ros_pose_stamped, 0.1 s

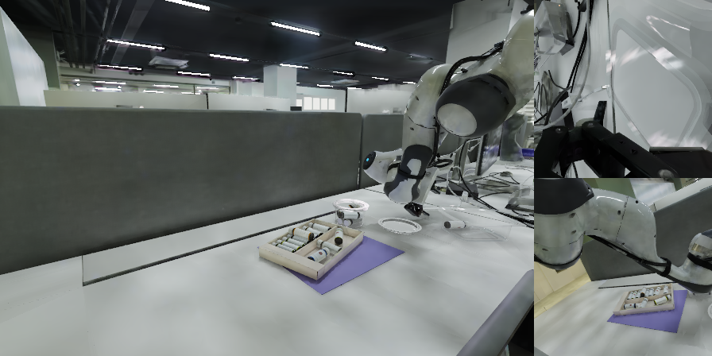R 562 -540 53, -33 -79 -52, 8 53 -85, 83. Camera 149 525 361, 80 -57 -21, -58 -81 -1
pose: {position: {x: 0.5623, y: -0.5403, z: 0.0526}, orientation: {x: -0.115, y: -0.864, z: 0.472, w: 0.128}}
gripper: {position: 0.0827}

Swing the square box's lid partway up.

pose: {position: {x: 0.5649, y: -0.5379, z: 0.0657}, orientation: {x: -0.159, y: -0.826, z: 0.530, w: 0.104}}
gripper: {position: 0.0825}
